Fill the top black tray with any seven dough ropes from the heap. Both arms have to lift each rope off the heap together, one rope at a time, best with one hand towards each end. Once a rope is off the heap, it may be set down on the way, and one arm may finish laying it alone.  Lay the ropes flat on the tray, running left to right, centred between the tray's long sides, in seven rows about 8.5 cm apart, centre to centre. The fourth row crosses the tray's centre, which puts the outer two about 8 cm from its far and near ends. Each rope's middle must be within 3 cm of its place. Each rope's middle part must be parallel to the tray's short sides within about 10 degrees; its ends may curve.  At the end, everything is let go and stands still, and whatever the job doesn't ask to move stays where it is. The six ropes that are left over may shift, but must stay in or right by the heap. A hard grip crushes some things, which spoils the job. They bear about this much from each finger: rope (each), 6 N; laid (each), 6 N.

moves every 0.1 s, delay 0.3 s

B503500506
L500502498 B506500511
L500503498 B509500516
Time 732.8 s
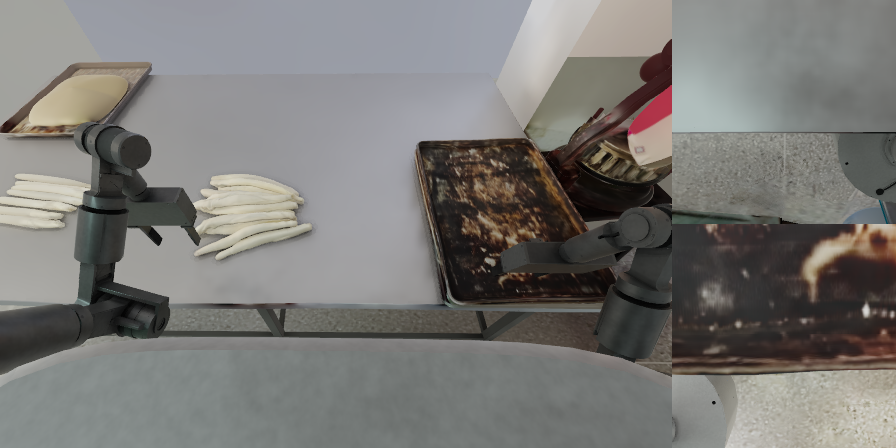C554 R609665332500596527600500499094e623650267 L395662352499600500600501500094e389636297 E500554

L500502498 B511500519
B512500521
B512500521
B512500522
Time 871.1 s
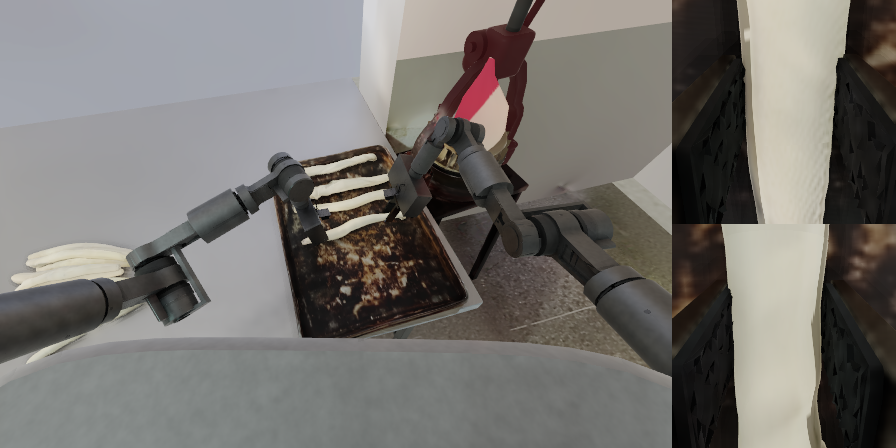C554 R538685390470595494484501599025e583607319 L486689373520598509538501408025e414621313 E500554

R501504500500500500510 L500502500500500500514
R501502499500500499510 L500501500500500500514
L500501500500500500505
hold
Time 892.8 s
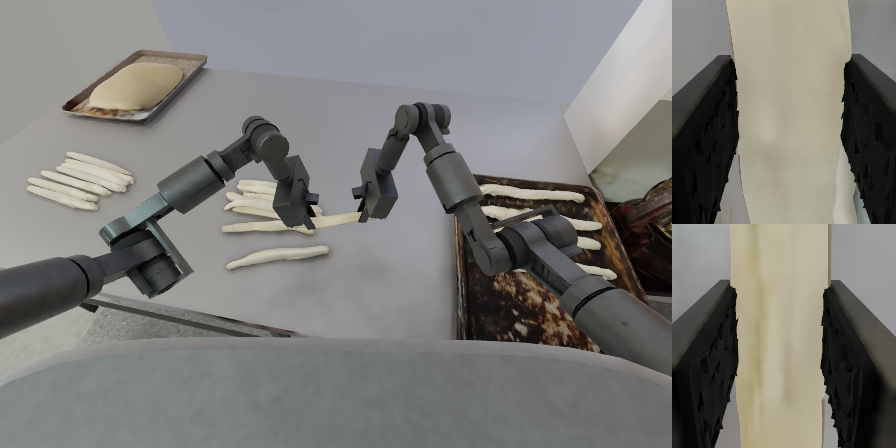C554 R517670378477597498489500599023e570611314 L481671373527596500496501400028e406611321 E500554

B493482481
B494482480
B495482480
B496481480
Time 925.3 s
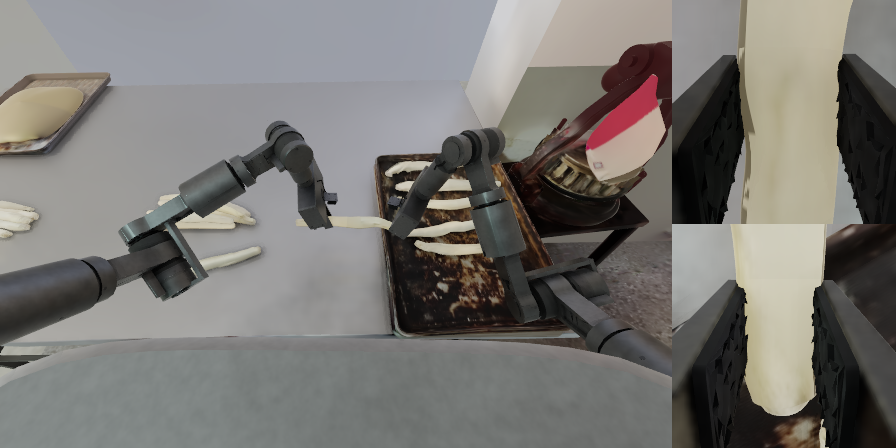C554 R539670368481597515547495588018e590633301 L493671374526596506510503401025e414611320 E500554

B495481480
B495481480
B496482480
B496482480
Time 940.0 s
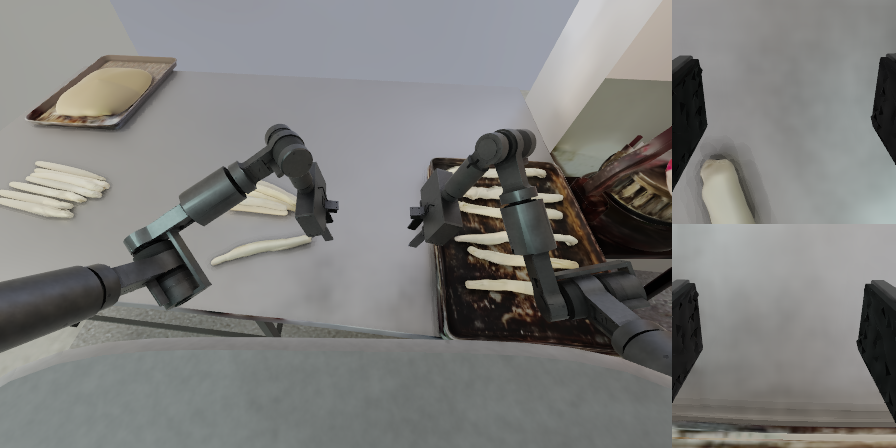C554 R551670361474597503509499600049e604633301 L493670366526597502501501400051e415615318 E500554

B504519518
B504519518
B504519518
B504518518
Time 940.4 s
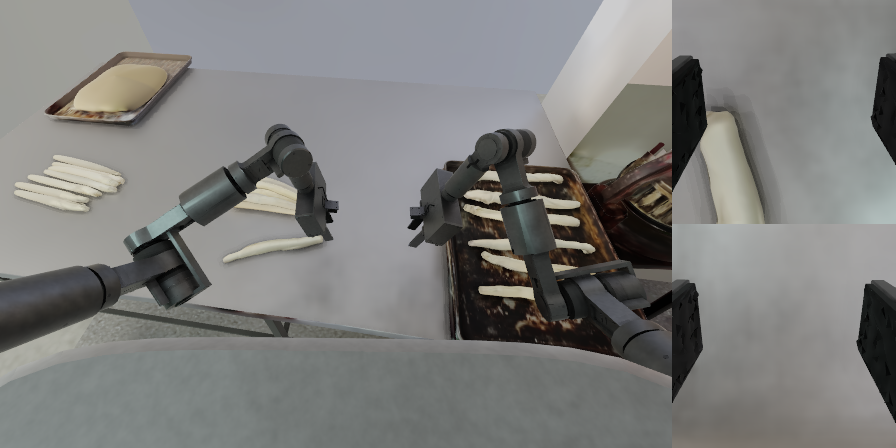C554 R551670361474597503509499600049e604633301 L493670366526597502501501400051e415615318 E500554

B505518519
B505518519
B506518519
B506518518
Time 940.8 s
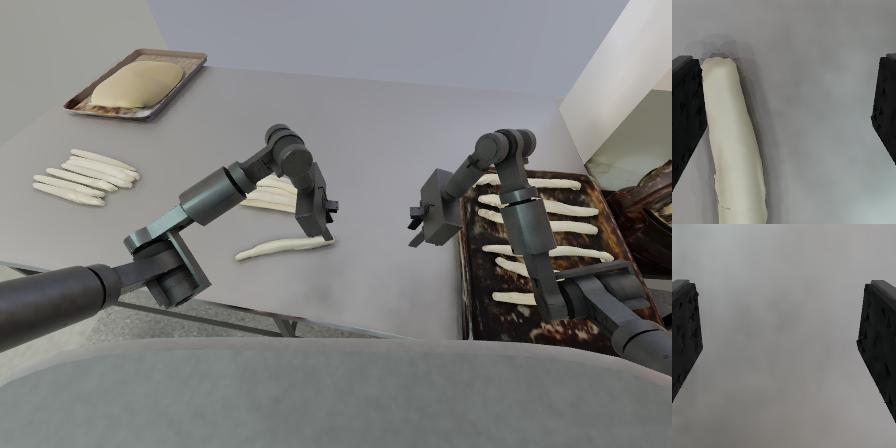C554 R551670361474597503509499600049e604633301 L493670366526597502501501400051e415615318 E500554

B506518518
B506518518
B506518518
B506518518
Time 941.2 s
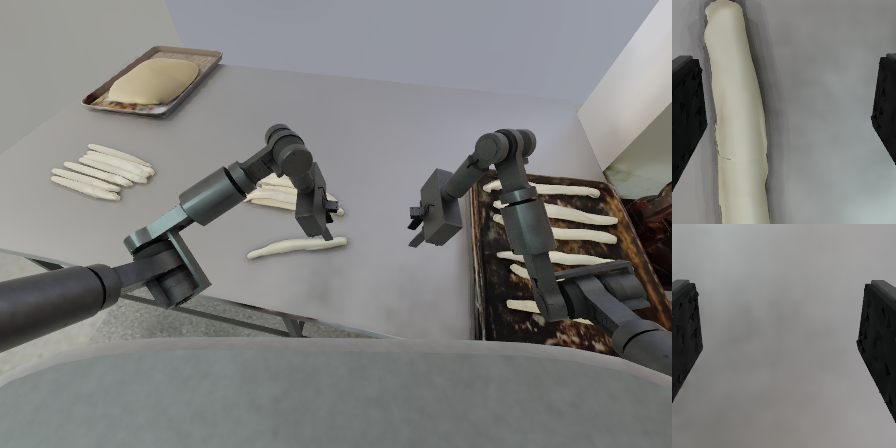C554 R551670361474597503509499600049e604633301 L493670366526597502501501400051e415615318 E500554

B506518518
B506518518
B506518518
B506518518
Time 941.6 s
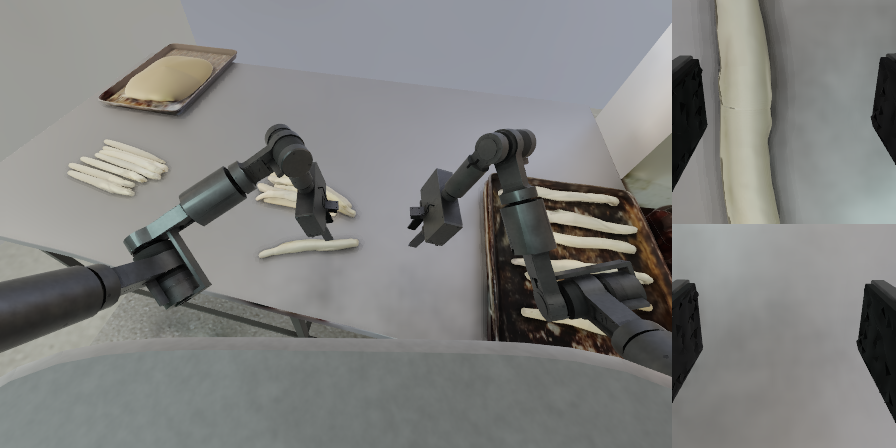C554 R551670361474597503509499600049e604633301 L493670366526597502501501400051e415615318 E500554

B506518519
B507518519
B508517519
B508517518
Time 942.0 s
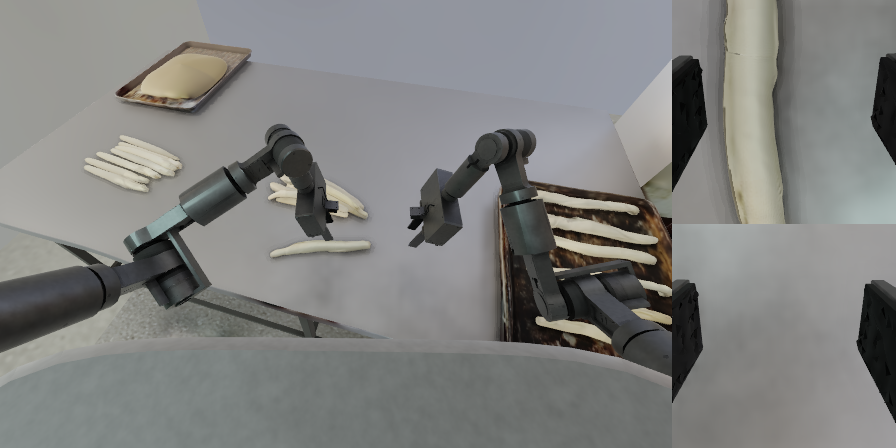C554 R551670361474597503509499600049e604633301 L493670366526597502501501400051e415615318 E500554

B508517518
B508517518
B508517518
B508517518
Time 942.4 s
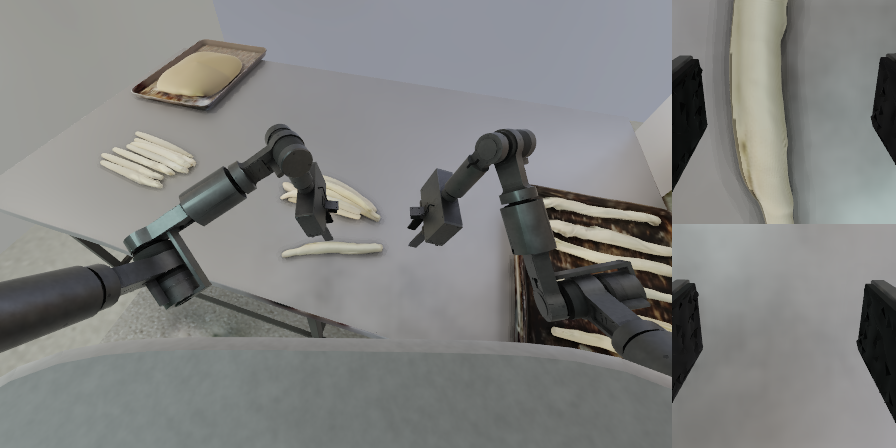C554 R551670361474597503509499600049e604633301 L493670366526597502501501400051e415615318 E500554

B508517518
B508518518
B508518518
B508518518
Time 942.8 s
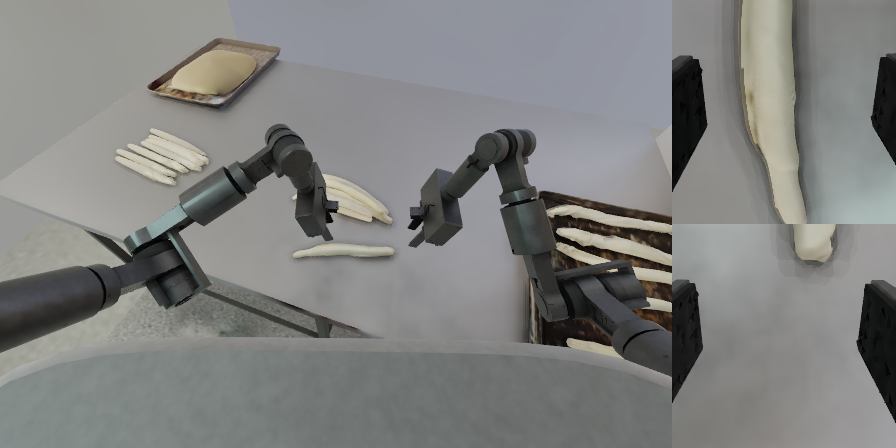C554 R551670361474597503509499600049e604633301 L493670366526597502501501400051e415615318 E500554

B508517518
B506512513
B504508509
hold
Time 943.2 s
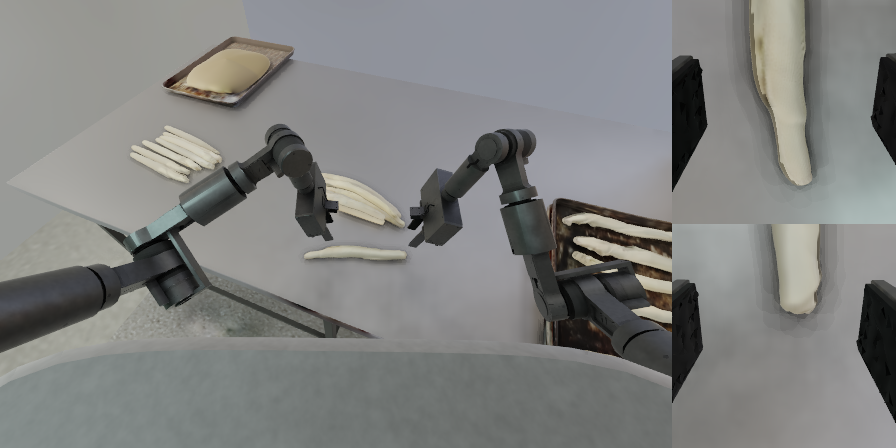C554 R551670361474597503509499600049e604633301 L493670366526597502501501400051e416615318 E500554

hold
hold
hold
hold
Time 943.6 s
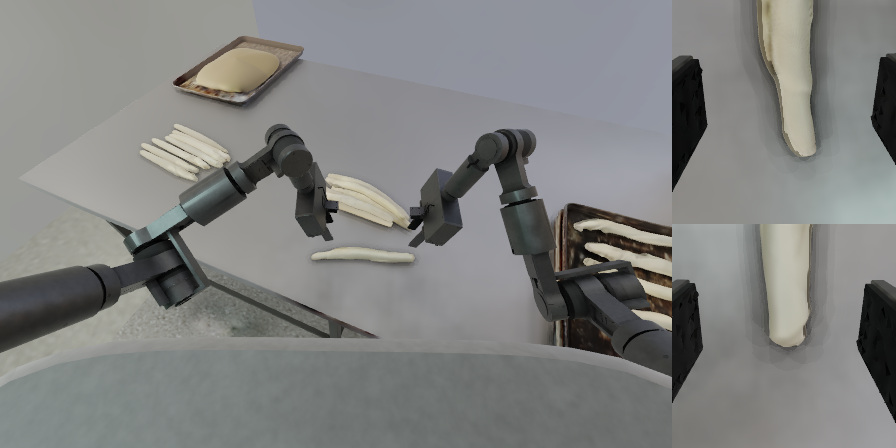C554 R551670361474597503509499600049e604633301 L493670366526597502501501400051e415615318 E500554

R498506501 L501506500
R497511501 L503511500
R496513501499499500500 L503513500
R496513501 L503513500
R496512501 L504513500
R497512500 L504513500
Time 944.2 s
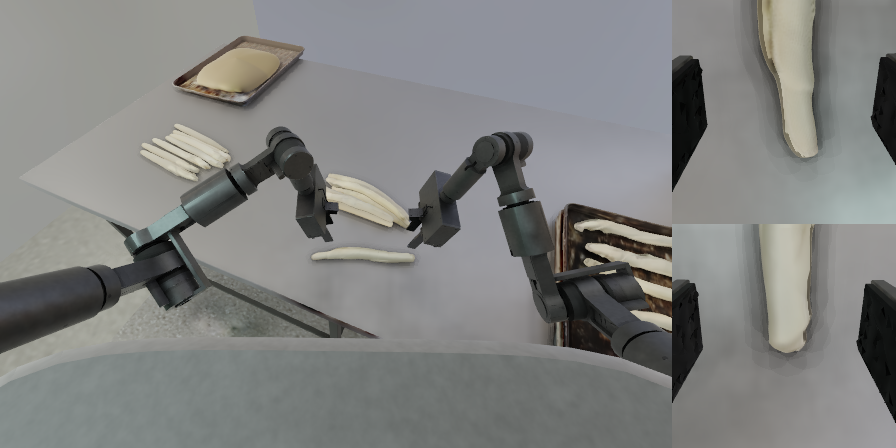C554 R550673361474597503509500600049e603634300 L494673366526597501501501400051e416615317 E500554

R497513500 L504513500
R497513501 L503513500500499500500
R496513500 L503513500
R496513500 L504513500
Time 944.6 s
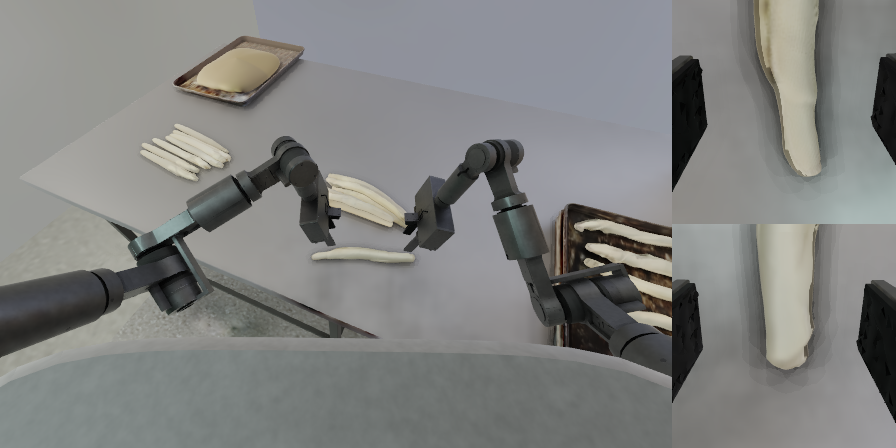C554 R549678362474597502508500600049e602635299 L495678366526597501501501400051e417617316 E500554

R496513500500499500500 L504513500
R497512500 L504513500
R497513500 L503513500
R497513500 L503513500500499500500
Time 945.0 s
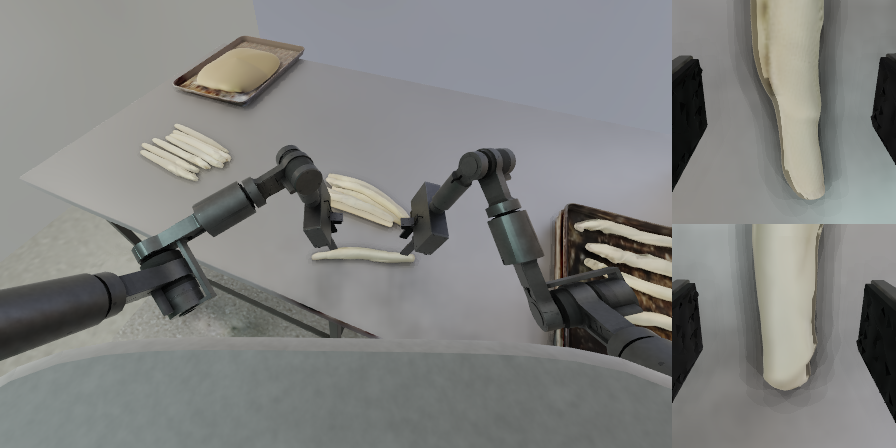C554 R547684362474597502508500600049e602636297 L497684367526597502502501400051e418618315 E500554

R496513500 L504513500
R496513500500499500500 L504512500
R497513500 L504512500
R497512500 L504513500
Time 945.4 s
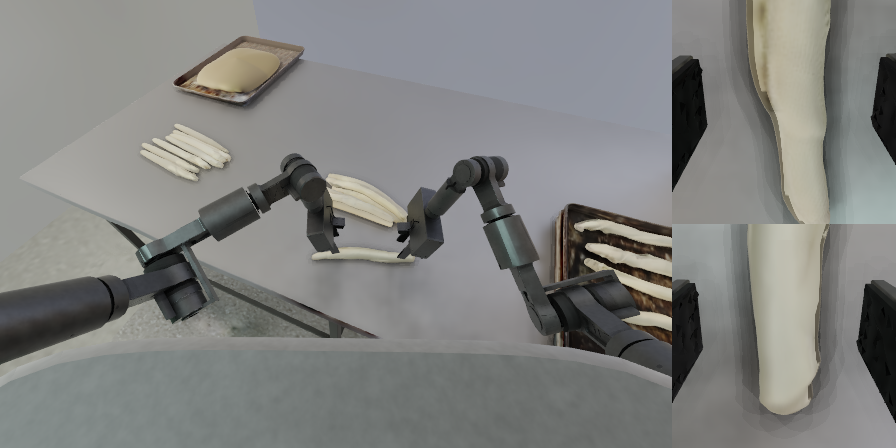C554 R546689362474597502508500600049e601637296 L498689367526597502503501400051e420619313 E500554

R497512500 L504513500
R496513500 L503513500
R496513499 L504513500
R496513499 L504513500
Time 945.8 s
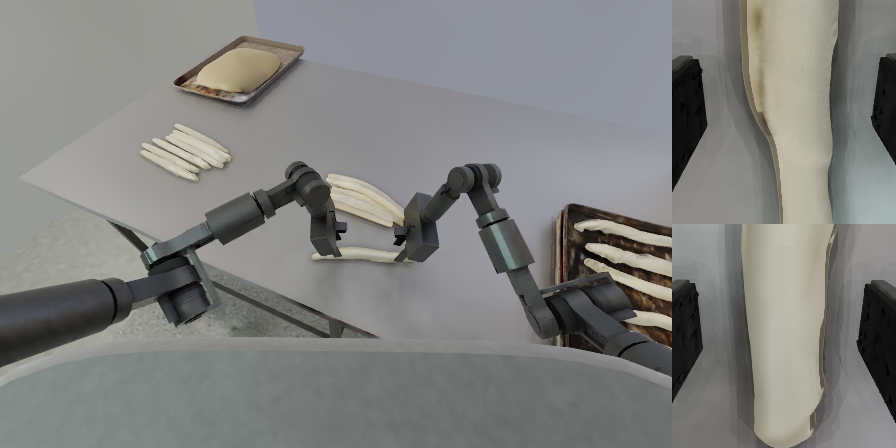C554 R544694362474597502507500600049e600638295 L500695367526597502503501400051e422620312 E500554

R497511500 L503510500
R498509500 L502508500
R499506500 L502506500
R499505500 L502505500
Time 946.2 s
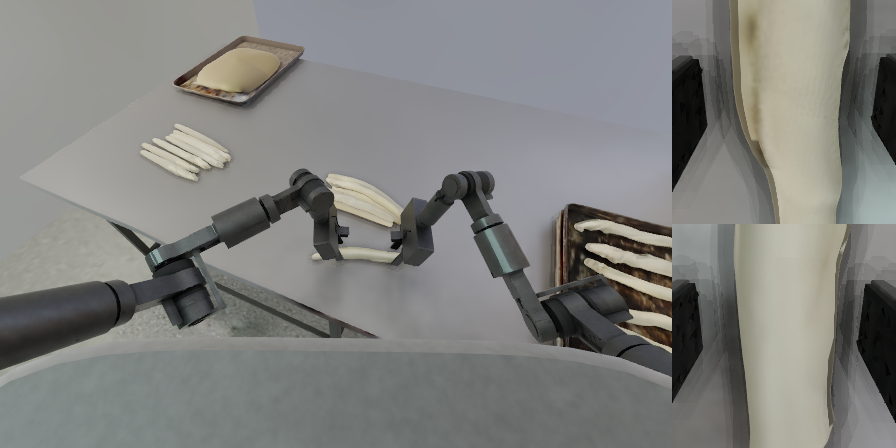C554 R543699362474597502507500600049e599639294 L501700367526597502503501400051e424620312 E500554

R499503500500499500477 L501503500500500500479
R500501500500499500477 L500501500500499500479
R500500500500500500491 L500500500500500500492
hold
